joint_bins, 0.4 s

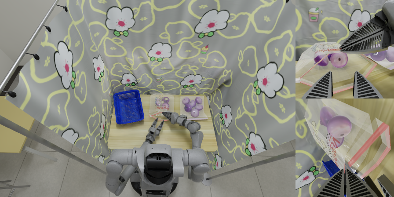R joints -88 -7 12 -117 139 -30 -62, 481 -81 117, 59 66 -46, -64 5 -77, 1. L joints 103 14 29 -107 4 -8 7, 430 -51 67, 88 -44 -16, -44 -90 0, 49. Camera -179 38 1428, 53 2 -85, 1 -100 -2

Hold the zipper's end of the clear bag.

128 128 128 128 128 128 128 0 148 114 106 114 27 130 101 87
